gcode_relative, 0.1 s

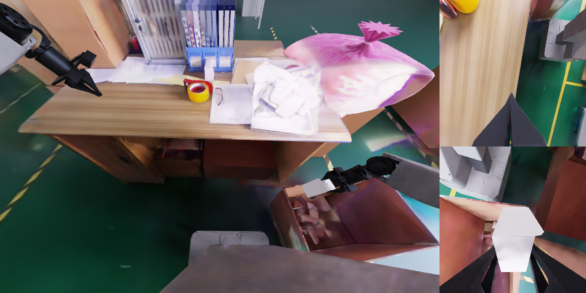R 358 -428 678, -8 40 -91, 96 27 3, 48. L 586 504 1006, 3 -34 -94, -99 -11 0, 0. Base. Camera 159 61 1325, 54 1 -84, 1 -100 0

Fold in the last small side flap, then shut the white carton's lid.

T1 G91 G1 X-5.6 Y-21.7 Z-17.9 A-3.6 B-1.0 C0.9 S44.4
